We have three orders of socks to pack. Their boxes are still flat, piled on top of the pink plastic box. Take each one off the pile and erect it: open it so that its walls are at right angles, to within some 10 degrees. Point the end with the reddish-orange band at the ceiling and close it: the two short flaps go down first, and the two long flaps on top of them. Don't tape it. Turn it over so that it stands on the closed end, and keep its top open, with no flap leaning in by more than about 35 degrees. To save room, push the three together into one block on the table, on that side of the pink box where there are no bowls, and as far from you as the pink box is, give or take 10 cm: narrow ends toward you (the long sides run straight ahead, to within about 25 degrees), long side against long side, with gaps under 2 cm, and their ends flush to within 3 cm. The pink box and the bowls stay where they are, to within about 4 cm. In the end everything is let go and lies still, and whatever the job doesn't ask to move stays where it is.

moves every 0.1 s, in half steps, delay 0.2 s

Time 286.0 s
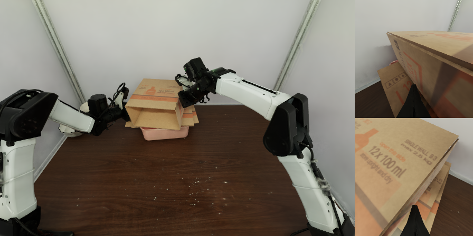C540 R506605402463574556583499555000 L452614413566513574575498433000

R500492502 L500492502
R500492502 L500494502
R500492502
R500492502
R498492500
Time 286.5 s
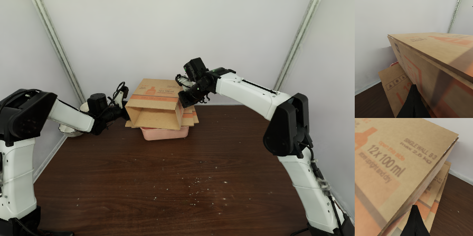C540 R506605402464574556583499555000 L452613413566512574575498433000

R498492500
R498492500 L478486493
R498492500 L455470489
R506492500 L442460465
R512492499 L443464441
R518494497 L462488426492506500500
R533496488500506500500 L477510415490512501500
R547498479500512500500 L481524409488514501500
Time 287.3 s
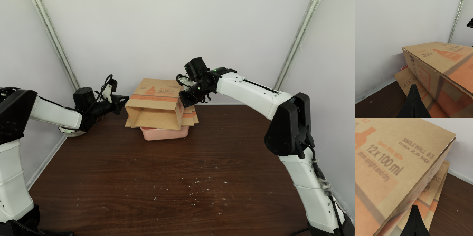C540 R509604402464575556584499554000 L440601409563508577577502436000

R556498471500518500500 L476532401486516501500
R543494482502518502500 L482528423490514501500
R527486480510510507500 L493526440492496496500
R513488475517500511500 L505534452490480493500
R512496461519494511500 L509542449487464487500
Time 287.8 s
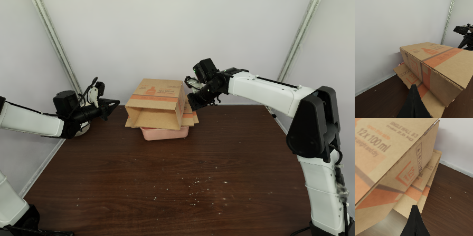C540 R517604396468576556586499550000 L436598396567508574574501433000

R504484460523488515500 L507532456489454483500
R494472464527484518500 L498518462495446480500
R492472462527482518500 L486514467495440480500
R488476461525480519500 L480514469495438480500
R486480457525478517500 L476516467495436480500
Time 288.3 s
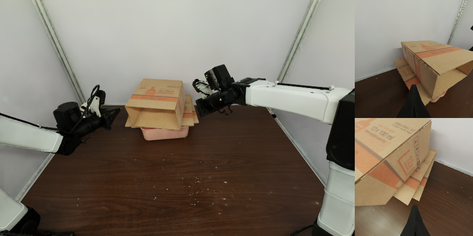C540 R523603386464570562586499552000 L439602386553509585585495447000

R483482453525478517500 L472518466497436478500
R483482449525476517500 L470524464495434478500
R481486455521478517500 L489526475495450484540
R480490465517480515500 L503526486497464488540
R479494475513482511500 L514528493498476492540
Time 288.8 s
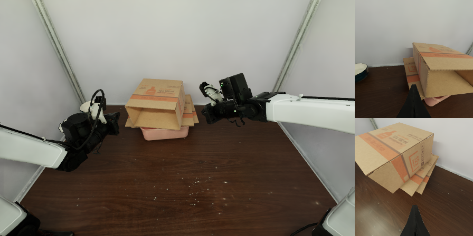C540 R526600377453559566581499559000 L440602380525506597596487476005

R477502483508486508500 L512530499496484494512
R479506483506486506500 L518526503496490496507
R481508485506488506500 L520518503498494496500
R485510483504488504500 L524522503498496496500
R485508483504488504500 L526528501
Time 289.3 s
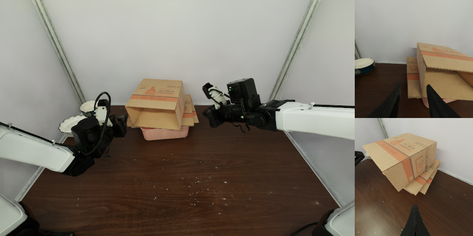C540 R526598373446551567577500563000 L442603378514505599598485487049

R485508485504490504500 L524528501
R485508485504490504500 L524526501
R485512485504490504500 L524524501
R485512487502490502500 L522524499
R485512491502492502500 L516524499
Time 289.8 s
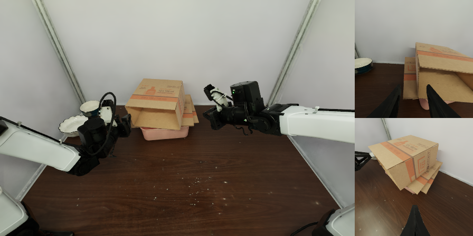C540 R526597371443549566576500565000 L446604378513505599598485488049

R484510493502492502500 L512524499
R484512495500494500500 L508524500
R484514495500494500500 L510526499
R486512495500494500500 L510524499
R486512495500494500500 L510524499
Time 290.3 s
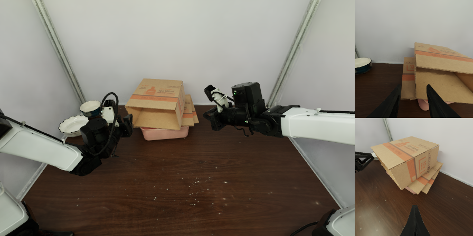C540 R526597370442548566575499566000 L447604378512505599598485488049

R490514497 L508522498
R492514498 L504512498
R496514500
R498514500
R500512500
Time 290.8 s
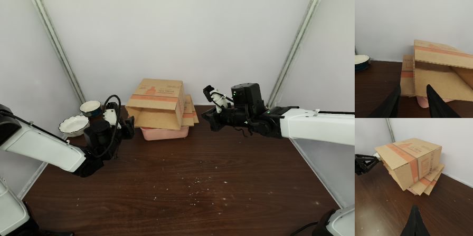C540 R524597369440546565573499568000 L448607378513506599598484488049

R500506500
L500504500
hold
L500504500
hold
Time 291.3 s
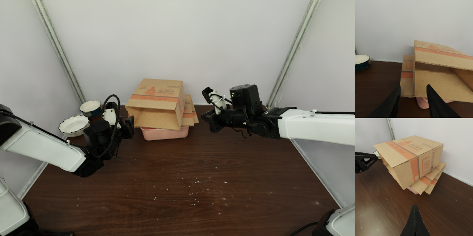C540 R524599369440547564573499568000 L448606378512506599598483489049

hold
L499494522508500504500
L496484544518498507500
L500480566528498504471
L500470576536496502471
L502462578542498498480
L506458574544498496500
L506456566536500496489
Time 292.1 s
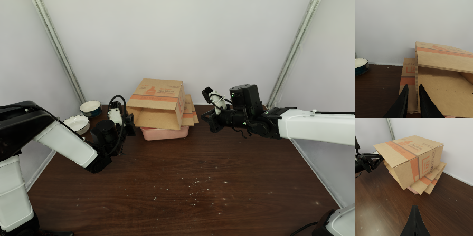C540 R524599369440547564573499568000 L448609388509498600599486490022

L505456556526502499489
L502460542518504499493
L502468536512504501500
L501484524506502504490
L501494514502502504490
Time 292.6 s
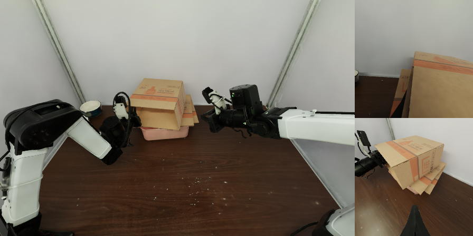C540 R524599369440547564573499568000 L450605399508483598598484489010

L498496508
L496498508
L496498508
L496498506
L498450498
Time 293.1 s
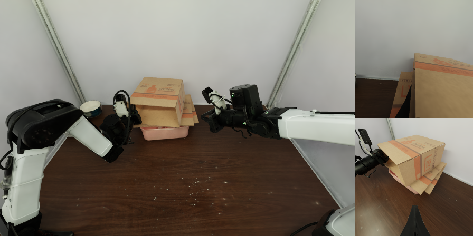C540 R524599369440547564573499568000 L450604401508481598598484489002

L497404488
L497404488
L495418488
L496460492
L498494498
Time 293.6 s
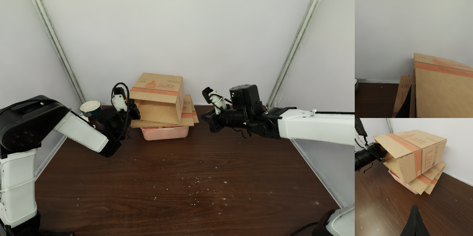C540 R524599369440547564573499568000 L450595400509481598598486488002

L498494498
L498486496
L496482496
L496482496
L496482496
